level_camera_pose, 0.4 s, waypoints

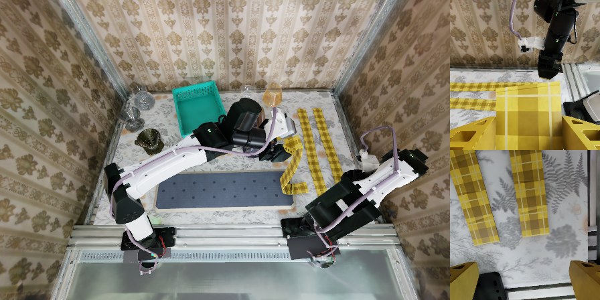R 454 726 265, 1 98 19, 99 1 -11, 69. L 172 518 314, 93 36 3, 4 -1 -100, 44. Camera 852, -2 87 50, 100 3 0
R613681316501598519599501489069 L543629328593536503504499400044

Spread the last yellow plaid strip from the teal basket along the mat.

R614681316501598519599501489070 L530642327586551501502499400000
